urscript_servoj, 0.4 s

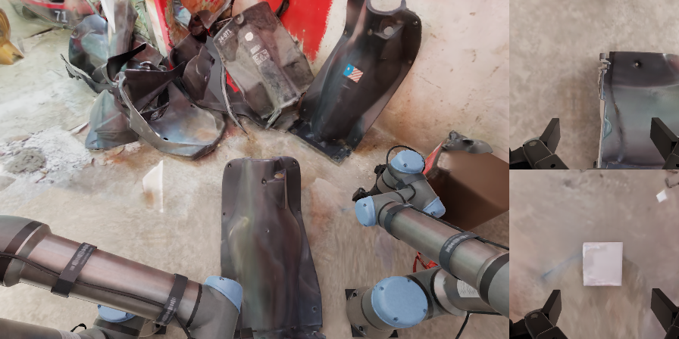R joints -76 -79 -143 -48 90 35, 331 -399 55, 0 0 -100, -36 -93 0, 87. L joints -192 -77 -127 -73 107 -202, -123 34 154, 31 5 -95, 94 13 32, 88. Camera -134 40 980, 57 -2 -82, 1 -100 3
servoj([-1.3199, -1.3723, -2.5008, -0.8302, 1.5737, 0.6093]) # right
rq_move(1) # right
servoj([-3.3527, -1.3463, -2.2165, -1.2718, 1.8642, -3.5231]) # left
rq_move(0) # left

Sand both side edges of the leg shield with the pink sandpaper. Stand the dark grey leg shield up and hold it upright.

servoj([-1.3204, -1.3890, -2.5078, -0.8123, 1.5747, 0.6144]) # right
servoj([-3.3558, -1.3431, -2.2032, -1.2882, 1.8632, -3.5270]) # left
